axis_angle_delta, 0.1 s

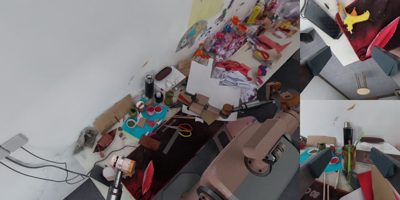R 517 -276 144, 96 27 -11, 27 -96 0, 73. L 383 356 168, 0 0 -100, -46 -89 0, 78. Camera 106 402 1299, 40 -36 -84, -67 -74 0

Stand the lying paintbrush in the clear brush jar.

right position: 1.1 0.5 -0.8; rotation: -0.03 -0.77 0.64 1.0; gripper: 5.7
left position: 0.0 0.0 0.0; gripper: 7.8
